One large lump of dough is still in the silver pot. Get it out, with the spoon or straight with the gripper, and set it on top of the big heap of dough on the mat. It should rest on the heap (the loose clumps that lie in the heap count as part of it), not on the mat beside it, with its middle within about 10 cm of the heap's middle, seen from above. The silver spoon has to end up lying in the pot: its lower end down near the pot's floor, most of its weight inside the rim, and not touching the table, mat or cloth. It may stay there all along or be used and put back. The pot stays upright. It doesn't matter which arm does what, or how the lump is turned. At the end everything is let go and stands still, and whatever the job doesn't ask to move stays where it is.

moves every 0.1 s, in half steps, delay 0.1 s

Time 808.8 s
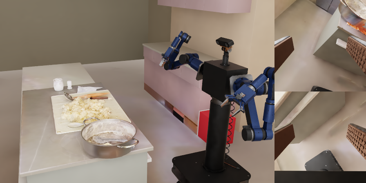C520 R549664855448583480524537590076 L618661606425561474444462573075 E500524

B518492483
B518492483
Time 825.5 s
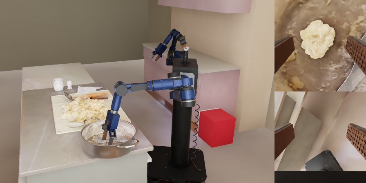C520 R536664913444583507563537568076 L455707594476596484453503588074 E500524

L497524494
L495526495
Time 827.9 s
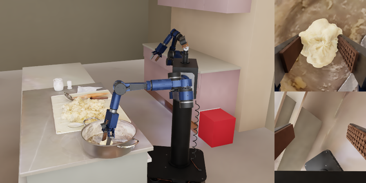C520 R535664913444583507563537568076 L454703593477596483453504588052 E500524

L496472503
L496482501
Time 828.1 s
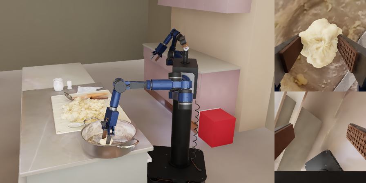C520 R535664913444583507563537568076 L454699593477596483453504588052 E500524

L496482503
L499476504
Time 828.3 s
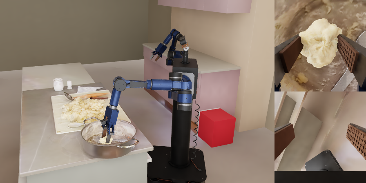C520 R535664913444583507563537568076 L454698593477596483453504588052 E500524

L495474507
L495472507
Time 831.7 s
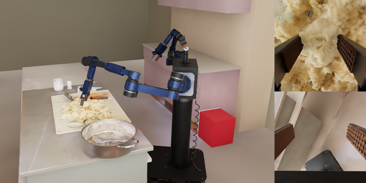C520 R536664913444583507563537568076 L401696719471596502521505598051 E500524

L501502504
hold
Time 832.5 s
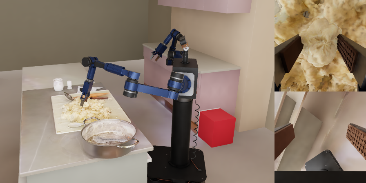C520 R536664913444583507563537568076 L401698719471596502521504598051 E500524

L496510501
L498510500
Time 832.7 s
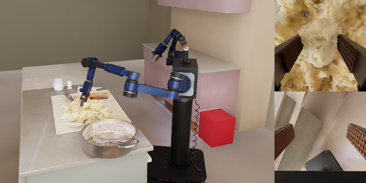C520 R536664913444583507563537568076 L400699719471596502521504598051 E500524

L498508500
L498508498
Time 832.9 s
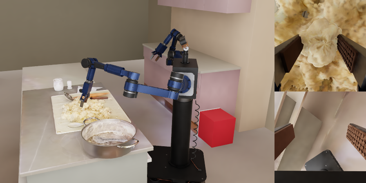C520 R536664913444583507563537568076 L400700719471596502521504598051 E500524

L498508500502498500490
L498506500
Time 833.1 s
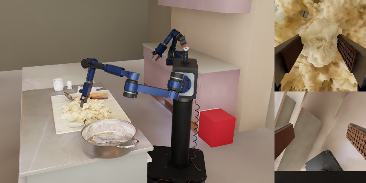C520 R536664913444583507563537568076 L400700719471596502521504598051 E500524

L500504500
L498504500
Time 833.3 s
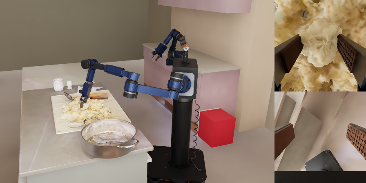C520 R536664913444583507563537568076 L400701719471596502520504598051 E500524

L498506500
L498504498
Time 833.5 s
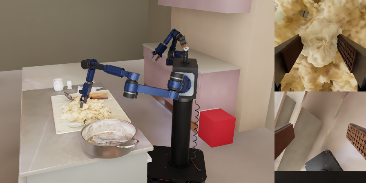C520 R536664913444583507563537568076 L399701719471596502520504598051 E500524

L500504500
L500506500
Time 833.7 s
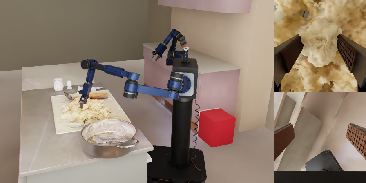C520 R536664913444583507563537568076 L399702719471596502520504598051 E500524

L498506500
L498504500
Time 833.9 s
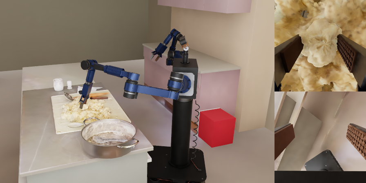C520 R536664913444583507563537568076 L399702719471596502520504598051 E500524

L498504500
L498504500
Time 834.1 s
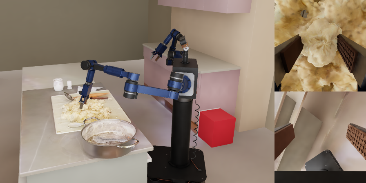C520 R536664913444583507563537568076 L399703719471596502520504598051 E500524

L500504500
hold
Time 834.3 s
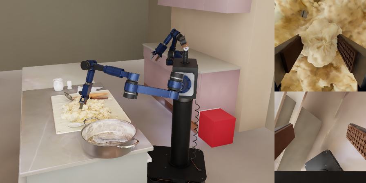C520 R536664913444583507563537568076 L399703719471596503520503598051 E500524

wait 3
L500502500500500500525
L500500500500500500525
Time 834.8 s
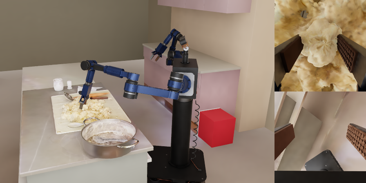C520 R536664913444583507563537568076 L399703719471596503520503598056 E500524

L500500500500500500519
hold
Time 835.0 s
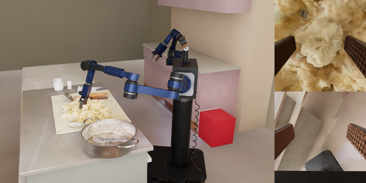C520 R536664913444583507563537568076 L399703719471596502520503598074 E500524

hold
hold
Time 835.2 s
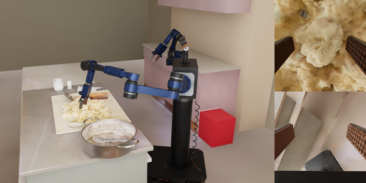C520 R536664913444583507563537568076 L399703719471596502520503598074 E500524

hold
L502490500
L506478499
L508472499
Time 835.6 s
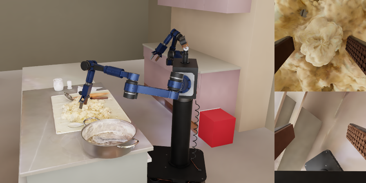C520 R536664913444583507563537568076 L400702719471596502520504598074 E500524

L508472499
L508472499
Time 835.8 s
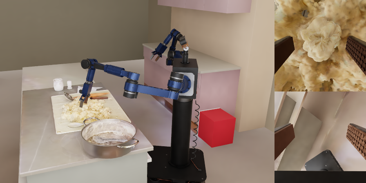C520 R536664913444583507563537568076 L400699719471596502520504598074 E500524

L504480499
L506480499
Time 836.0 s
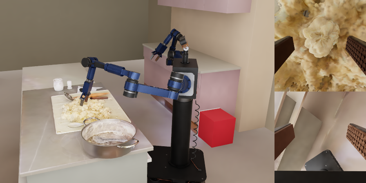C520 R536664913444583507563537568076 L401697719471596502520504598074 E500524

L508474501
L506472501
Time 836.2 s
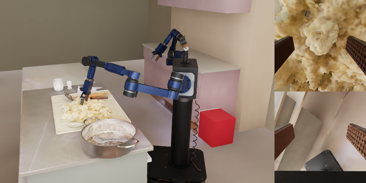C520 R536664913444583507563537568076 L402693719471596502520504598074 E500524

L508472501
L508474499
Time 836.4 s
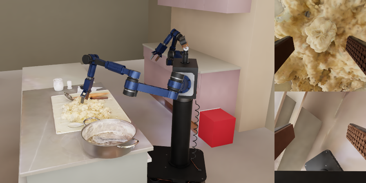C520 R536664913444583507563537568076 L403691719471596502520504598074 E500524

L504480499
L502492500
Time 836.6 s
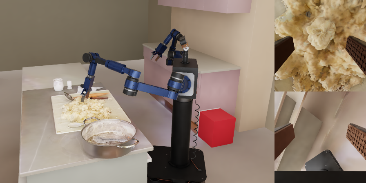C520 R536664913444583507563537568076 L404689719471596502520504598074 E500524

hold
hold
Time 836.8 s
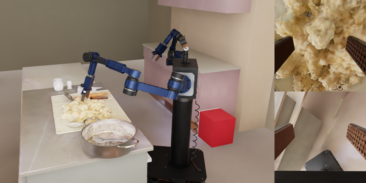C520 R536664913444583507563537568076 L404689719471596502520504598074 E500524

hold
hold
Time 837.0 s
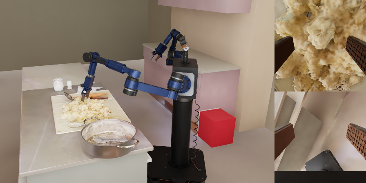C520 R536664913444583507563537568076 L404689719471596502520504598074 E500524

hold
hold
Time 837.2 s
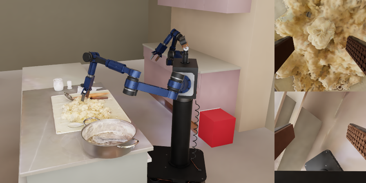C520 R536664913444583507563537568076 L404689719471596502520504598074 E500524

hold
hold
